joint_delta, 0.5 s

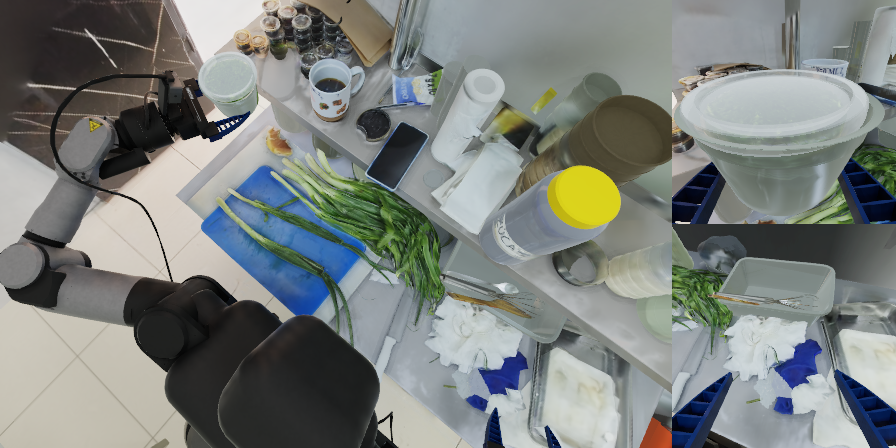R joints 62 -48 -69 -129 57 -58 45, 239 -422 230, 75 29 -60, 35 -93 -1, 102. L joints 58 74 67 -103 -13 -41 -15, 379 462 400, 91 -41 -9, -41 -91 -1, 90. Camera 139 -13 1014, 24 19 -95, 63 -78 0

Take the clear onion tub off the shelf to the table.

L328311250453275381526459
